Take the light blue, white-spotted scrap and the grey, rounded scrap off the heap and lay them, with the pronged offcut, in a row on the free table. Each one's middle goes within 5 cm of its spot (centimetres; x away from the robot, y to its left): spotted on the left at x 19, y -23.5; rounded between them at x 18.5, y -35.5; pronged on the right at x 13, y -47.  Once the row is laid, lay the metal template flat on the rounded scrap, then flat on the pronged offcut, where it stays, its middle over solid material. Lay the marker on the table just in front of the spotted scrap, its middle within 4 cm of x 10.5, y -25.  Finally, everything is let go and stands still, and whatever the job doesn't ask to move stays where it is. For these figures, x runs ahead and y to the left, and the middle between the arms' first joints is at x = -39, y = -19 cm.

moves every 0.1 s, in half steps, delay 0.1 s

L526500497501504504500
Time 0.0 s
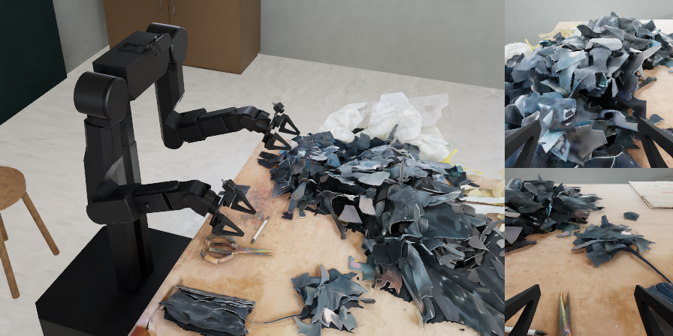C534 R498774582588538471468502405099e385784610 L538771688588535468465501406099e435784739

L551502494501508508500
L578494497503508508500
L587494504503506508500
L581502500502508510500
L579506501504508511500
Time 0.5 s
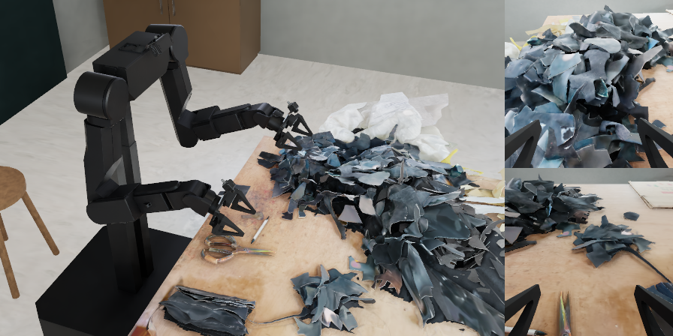C534 R498774582588538471468502405099e385784610 L550771685581542460456499410099e449781739

L580502503504506511500
L582500502504506511500
L581502500502508510500
L581504500502508512500
L579506501505508513500
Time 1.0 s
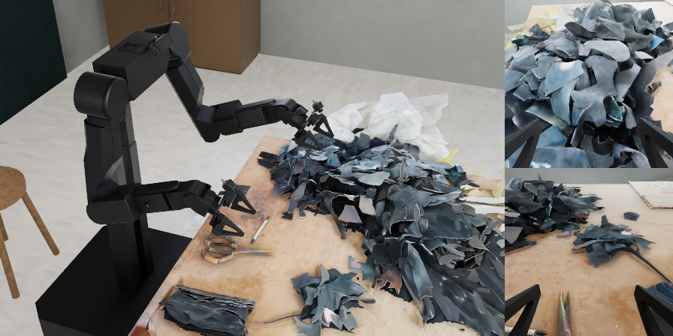C534 R498774582588538471468502405099e385784610 L568771685573550455450496414099e467774740

L578504497504508511500
L577506495504508511500
L575510496503510514500
L575510496504510516500
L578510499506510517500
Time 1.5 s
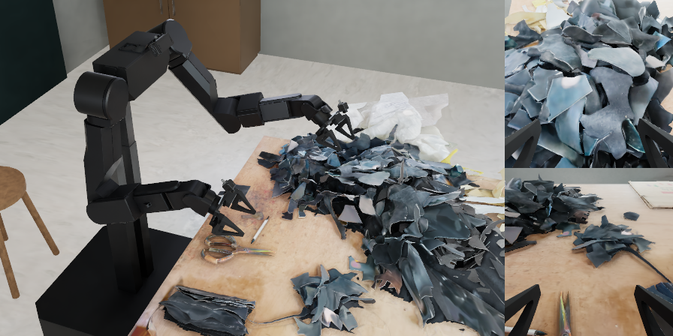C534 R498774582588538471468502405099e385784610 L585772682563558449441493419099e485763738

L576516498504508516500
L574520498502506512500
L544522503503502509500
L536530504504500511500
L534532500503504509500
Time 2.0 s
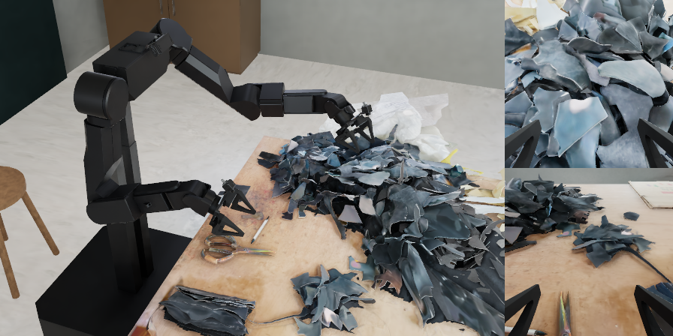C534 R498774582588538471468502405099e385784610 L598774680556562445436489424099e500749735

L539528501504504511500
L525514504503500508500
L508522504504498505500
L497530499
L495530493
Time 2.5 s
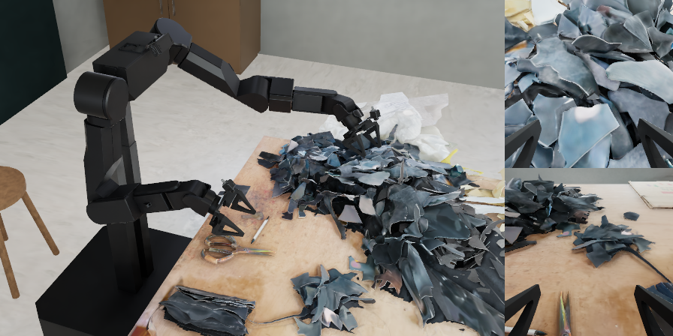C534 R498774582588538471468502405099e385784610 L603778679552565445435488425099e505742733

L495526493
L493524492
L491524488
L492526484
L491524482
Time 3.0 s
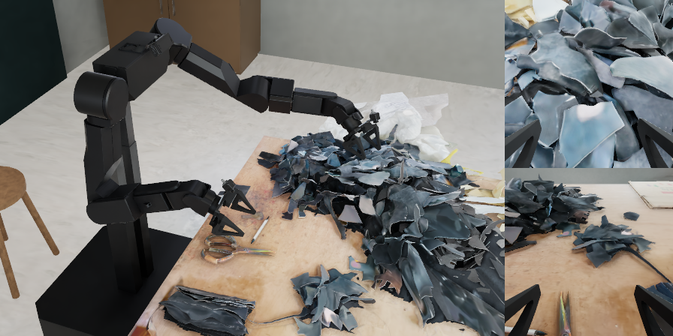C534 R498774582588538471468502405099e385784610 L603780680553564445436489424099e505742733

L489524483
L493516486
L493514488
L493514488
L491514488
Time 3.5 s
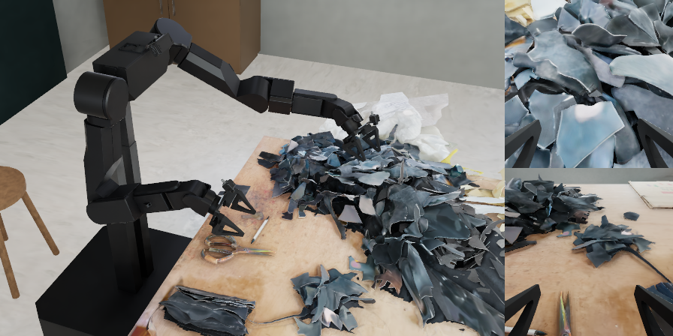C534 R498774582588538471468502405099e385784610 L603781679553565445436488424099e505742732

L493514488
L494510489
L496508495
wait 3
L501514497497496497500
L502526495495492493500
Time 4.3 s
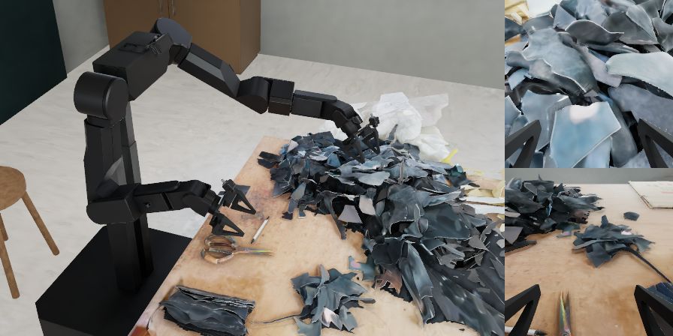C534 R498774582588538471468502405099e385784610 L603782678554564445436489424099e505742731

L495538493496492495500
L487540494
L489536498
L496524501
L496522501
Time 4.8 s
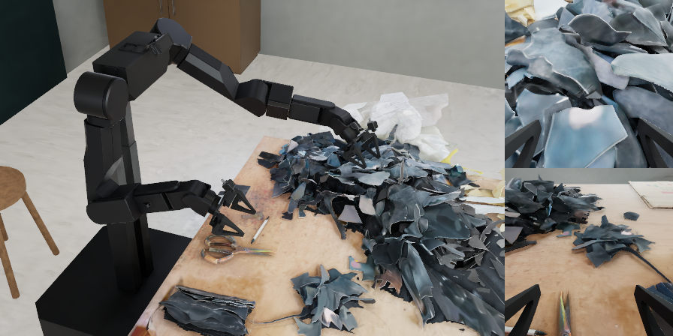C534 R498774582588538471468502405099e385784610 L603788677558561446439489421099e504744730

L497514499
L499512496
L500510496
L497516499
L497514499
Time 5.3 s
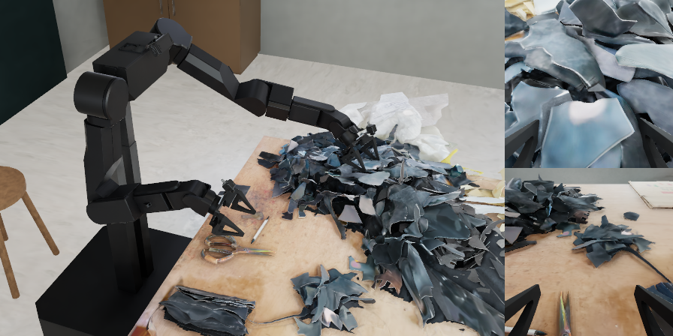C534 R498774582588538471468502405099e385784610 L603790677559560446439489422099e505744730

L495514498
L495514498
L495514498
L495514498
L495512498
L493512498
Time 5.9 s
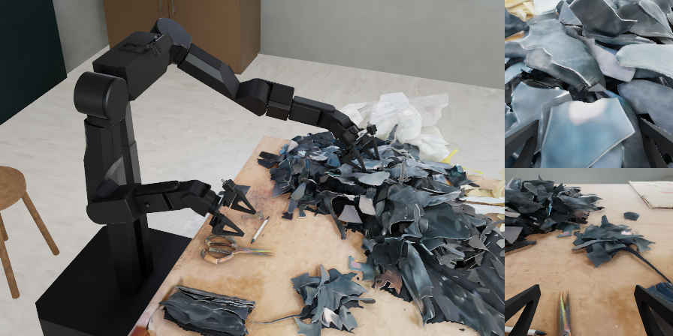C534 R498774582588538471468502405099e385784610 L603790677558560446439489422099e505743730

L493512498
L497508497
L497508497
L497508497501500502495
L495508498501500504495
L496506495501502502490
L495506493501502502490
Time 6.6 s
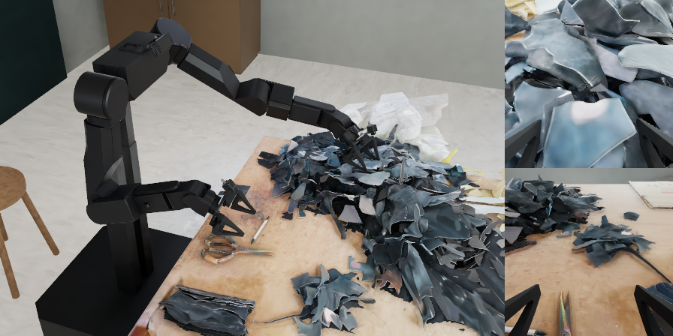C534 R498774582588538471468502405099e385784610 L603790677559561446439489421092e505743730

L496506495501502502490
L493506494501502502490
L494508496501502502490
L495504493501502502490
L496506495501502502490
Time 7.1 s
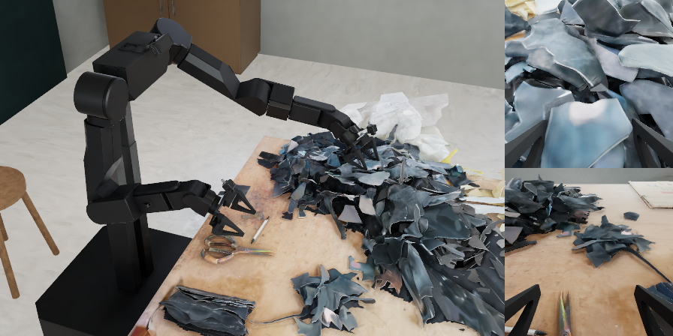C534 R498774582588538471468502405099e385784610 L603790677559561446439489421084e505743730

L495504493501502502495
L494506496501502502495
L493476494499502503495
L495444493499500503505
L482422481499502496500
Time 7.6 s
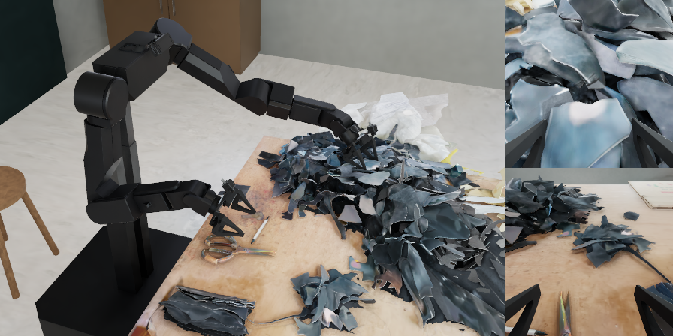C534 R498774582588538471468502405099e385784610 L602789677554566448439488422084e504745730

L467410469499506492500
L460418455498508490500
L458430449498508490500
L455452448499508492500
L452466451500508494500
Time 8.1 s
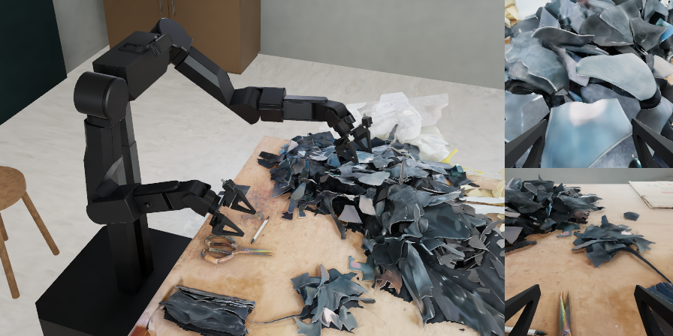C534 R498774582588538471468502405099e385784610 L592776667552567447434492425084e499752728

L450482450500508496500
L451484448500508496500
L450490444503508497500
L450492446503508497500
L450494446503508497500
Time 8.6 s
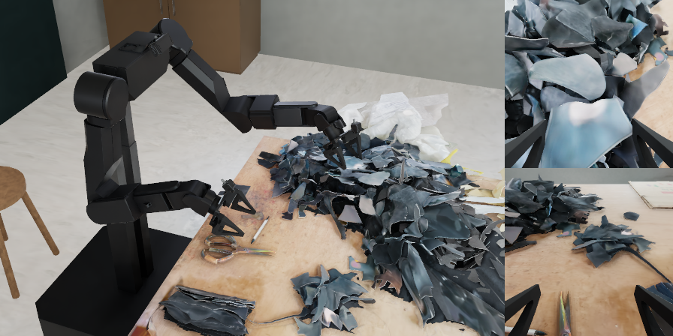C534 R498774582588538471468502405099e385784610 L580775654547570446429494429084e494758722

L451496448503508497500
L448498447503508497500
L448498447503508497500
L448502447501508497500
L451506448501508497500
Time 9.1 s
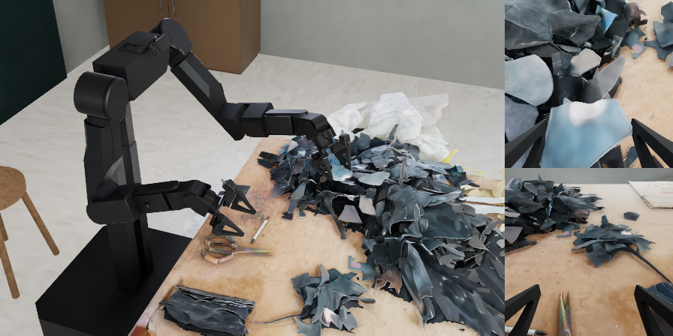C534 R498774582588538471468502405099e385784610 L570776642544573447425497434084e491761716

L452512450504508499500
L452516451504506499500
L452520451502506499500
L450526452502508499500
L456532456502508499500
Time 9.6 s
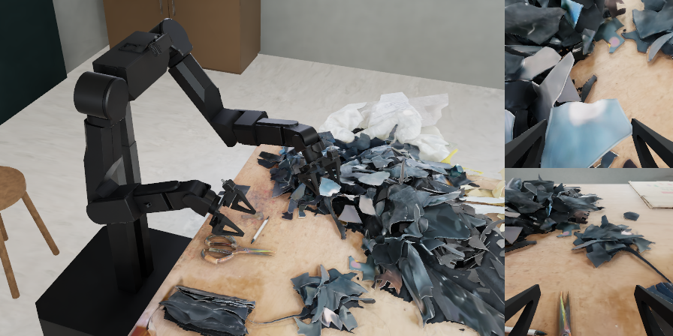C534 R498774582588538471468502405099e385784610 L559781629540575448421500439084e487764709

L458538460503506501500
L460546461505506502500
L458556460506506504500e494502489
L459560464506506504500e498500490
L462558467507508502500
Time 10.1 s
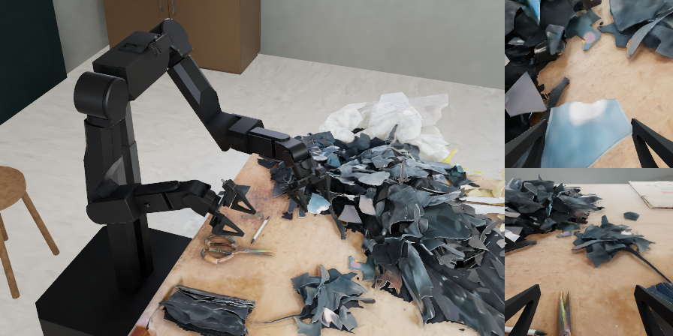C534 R498774582588538471468502405099e385784610 L550789617537577448417503444084e485765703

L472558476505504502500
L476558481
L483552494501500504500
L491548505e503500508
L495542508e506498511
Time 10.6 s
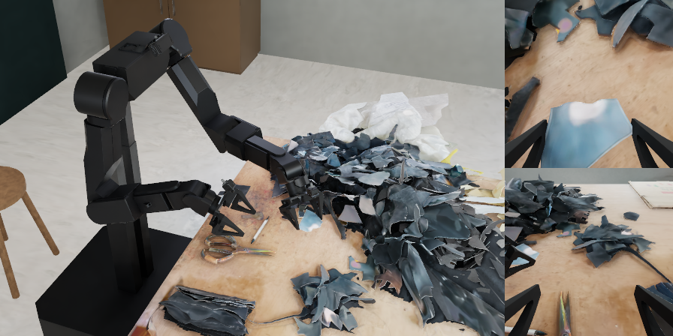C534 R498774582588538471468502405099e385784610 L544801610535578448415503447084e484764700

L500534513
L514524520
L514520520
L513518519
L513516517
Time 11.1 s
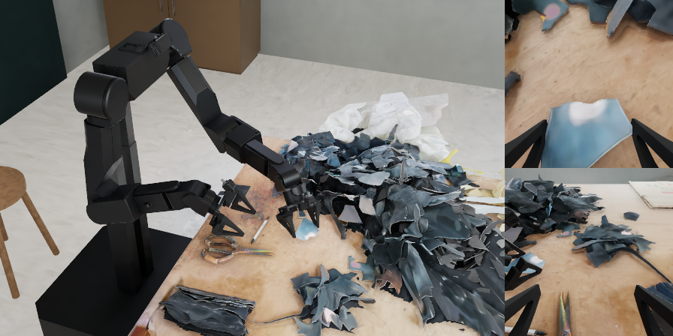C534 R498774582588538471468502405099e385784610 L542807609533579448414502448084e484764699

L513516517
L512514515e516492513
L512506515e516492513
L516504520
L525492521
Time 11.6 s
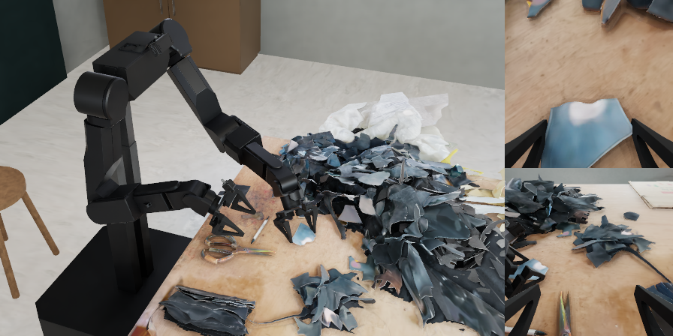C534 R498774582588538471468502405099e385784610 L540811608531580448414501449084e485764700

L525492521
L526490518
L526490518
L522490513
L514488503
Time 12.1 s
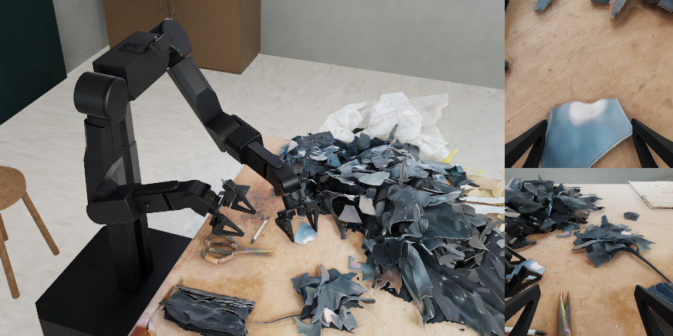C534 R498774582588538471468502405099e385784610 L542812611533580450415502448084e485764701

L508488499
L506490500
L504496500
L504496500
L504496500
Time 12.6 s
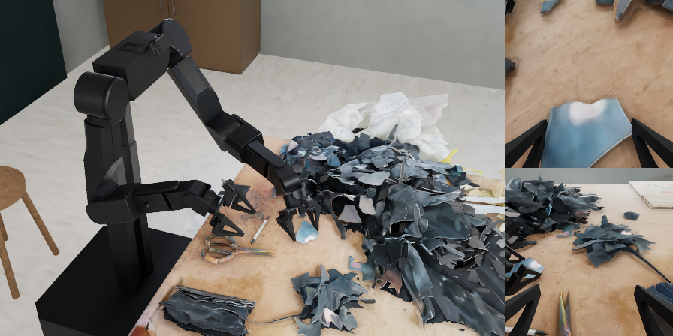C534 R498774582588538471468502405099e385784610 L543812611533580450415502447084e486763701

hold
hold
hold
hold
L497500499500500500516
L497500499500500500516
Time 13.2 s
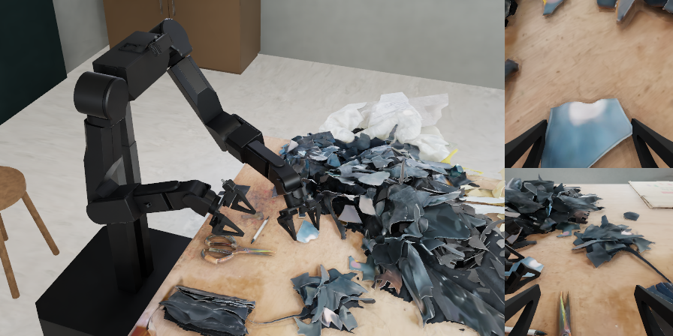C534 R498774582588538471468502405099e385784610 L543811611533580449415502447088e486763701

L497500499500502500511
hold
hold
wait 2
L500470500
L500442500
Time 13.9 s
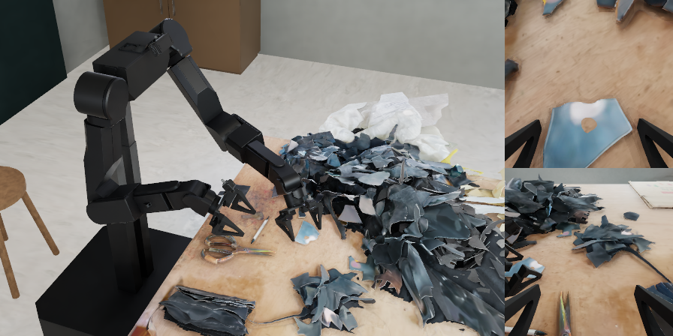C534 R498774582588538471468502405099e385784610 L543811612533581451415503448099e486763702

L512414504494490496500
L519410512492480495500
L525410523489472493500
L525418533490468495500
L529428538489466498500e500502513
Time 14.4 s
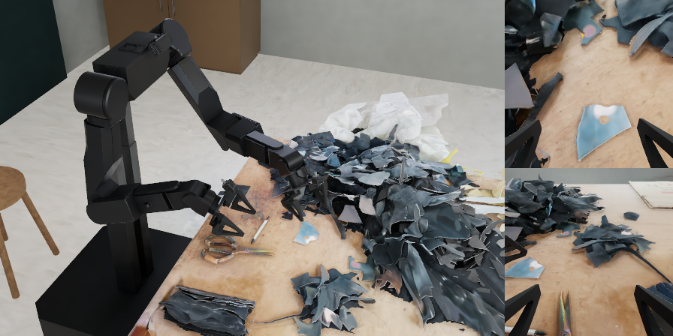C534 R498774582588538471468502405099e385784610 L550788617546577455427503432099e486764703

L532440540489468498500e505498509
L537458537494472496500
L541462530494472496500
L546464526491472499496
L551464524490474497500
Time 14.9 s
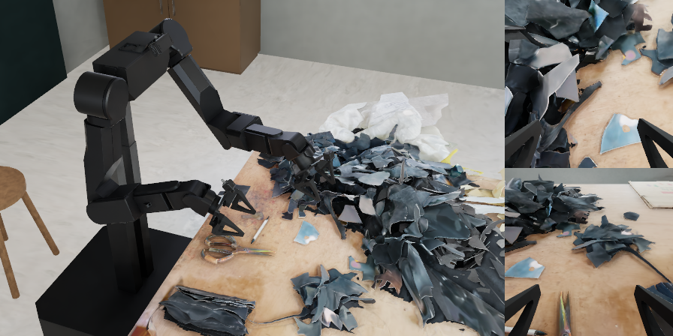C534 R498774582588538471468502405099e385784610 L561777628559573465449500414098e488762704

L552476519493474498495
L551488517494474500500e522474485
L549496516494476502500e524472485
L553496521498478501500
L554500525496474501500
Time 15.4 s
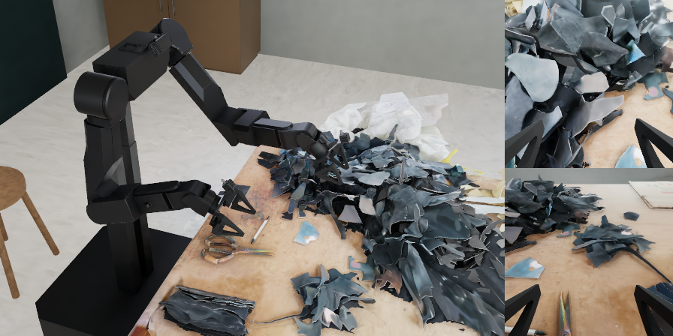C534 R498774582588538471468502405099e385784610 L575769635570567475470495405093e493757702

L557504528494470502500
L549506518494472502500
L542508510494474502500
L545516511495478504495
L543522512498484505495e525458482
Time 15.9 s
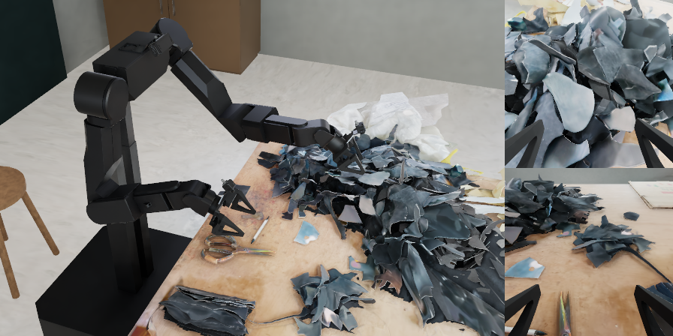C534 R498774582588538471468502405099e385784610 L589767644576563489493491401092e497751698

L526526507498490507500e522466490
L521526510503492503500
L519532510501490504500
L518534508500488506500
L511528500498490505500
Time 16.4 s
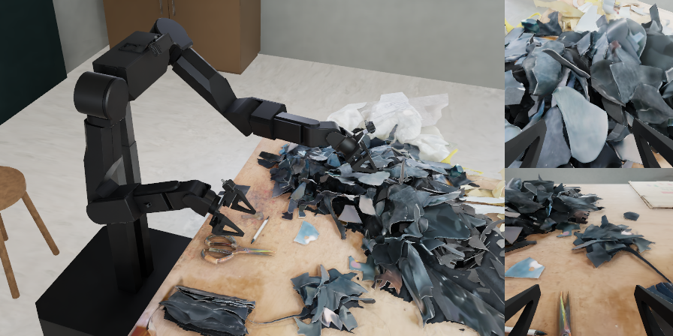C534 R498774582588538471468502405099e385784610 L599769649578563497506488401088e501744695

L501524487498496505500
L493524481498500507500
L490524484
L489524483
L489528481
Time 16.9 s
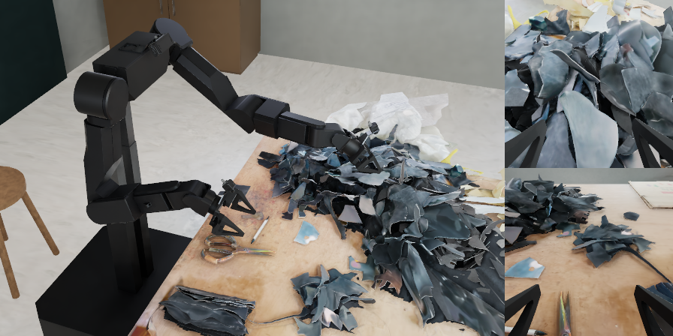C534 R498774582588538471468502405099e385784610 L601772650578563499509487401088e503741694

L489532481
L486526480e502492493
L487518481e502492495
L496504489506504498500
L498504494
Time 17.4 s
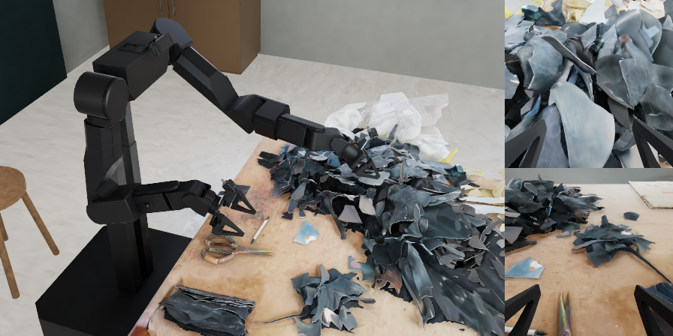C534 R498774582588538471468502405099e385784610 L599775648576564497509485401088e503741693

L496506495
L496506495
L496506495
L496506495
L499504496
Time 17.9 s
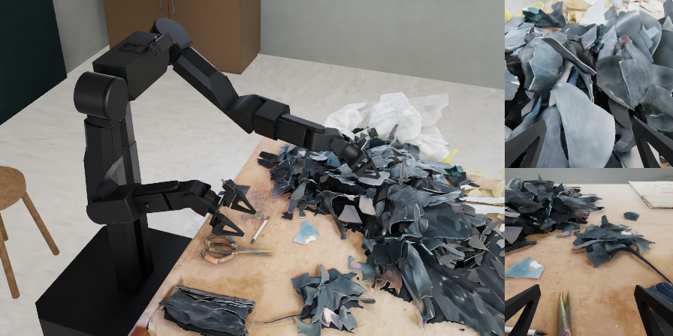C534 R498774582588538471468502405099e385784610 L599775648577564497508486401088e503741693

hold
L499500496
L498496494
L499496496
L499496496
L499498496
hold
L500512496502500499500
L502522493503500497500
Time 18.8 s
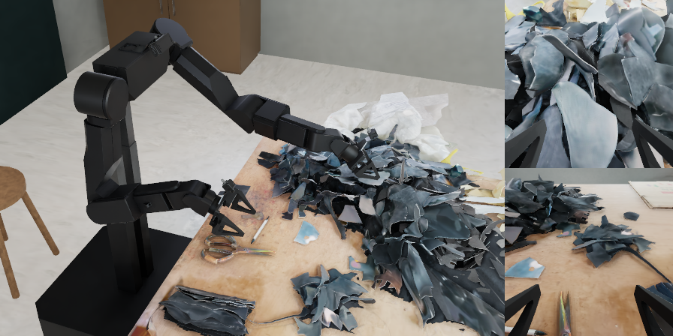C534 R498774582588538471468502405099e385784610 L600776648578563498508487401088e503740693

L497522492
L495528498
L499524503
L499524503499498503500
L498522501
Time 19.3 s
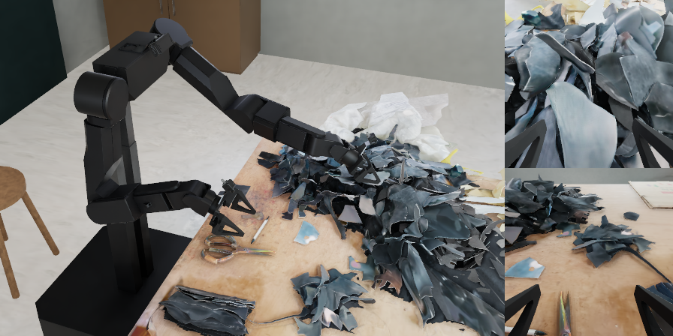C534 R498774582588538471468502405099e385784610 L600779647579561499507490401088e503739691

L497522499
L496520501
L496518501
L498516501
L496516501
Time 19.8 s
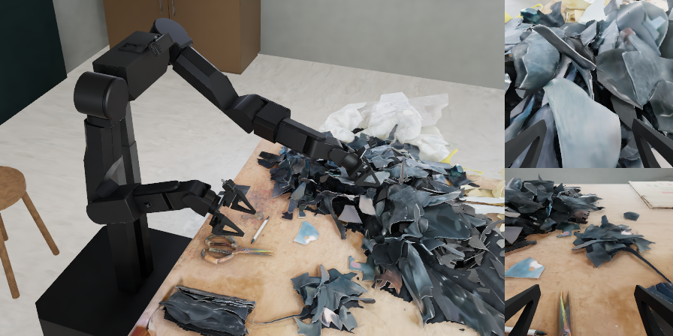C534 R498774582588538471468502405099e385784610 L600782647579561499507490401088e503739691

L498510501
L497504499
L497506499
hold
L497504499
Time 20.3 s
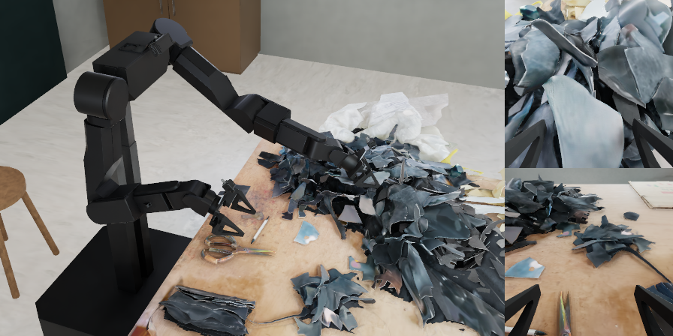C534 R498774582588538471468502405099e385784610 L600783647579562499507489401088e503739690

hold
hold
L500504500
L500508500
L498508501
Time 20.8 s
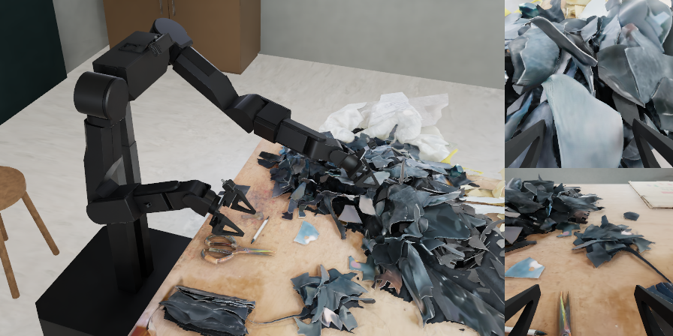C534 R498774582588538471468502405099e385784610 L600783647579562499508488401088e503739690

L497508503
L497508503501500502495
L499508503500500500495
L497508503500500500490
L498508505501500502490
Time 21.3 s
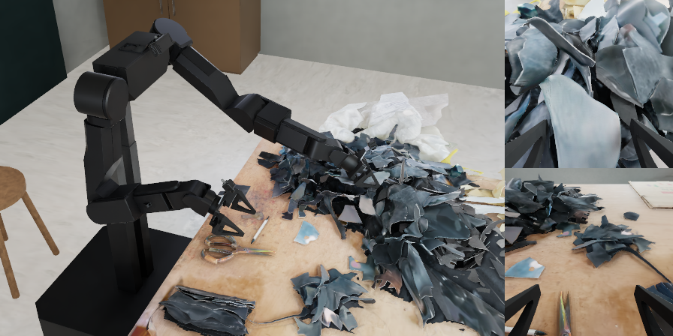C534 R498774582588538471468502405099e385784610 L600783646579562498507488401080e503738690

L498508505501500502490
L498506507502500499490
L498508507502500499490
L501504504500500500490
L499506503501500502490
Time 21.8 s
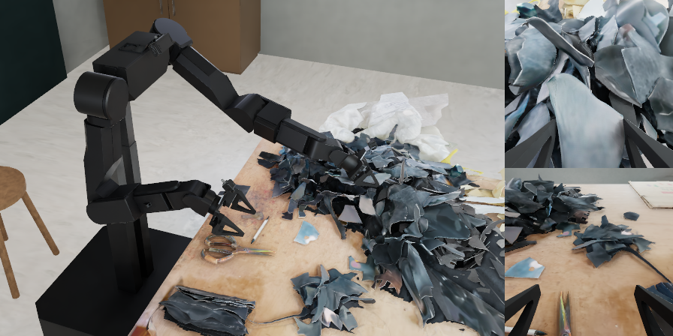C534 R498774582588538471468502405099e385784610 L600783646578562498507488401066e503738690

L499504503500500500490
L499502503500500500490
L499502503500500500495
L500506504501500502495
L500506504501500502495
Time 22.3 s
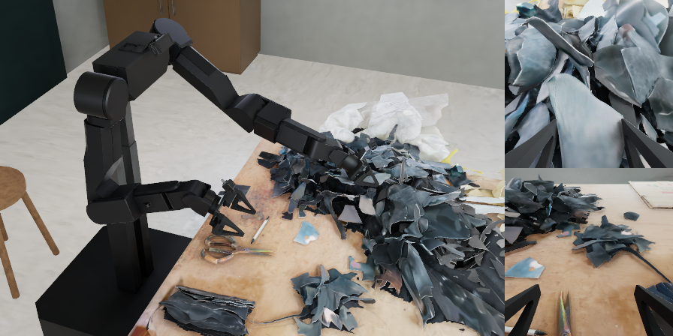C534 R498774582588538471468502405099e385784610 L600783646578562498507488401064e503738690

L500504504500500500505
hold
L500506504
L500506504
L500506504
L500504504
L500504504
L500504504
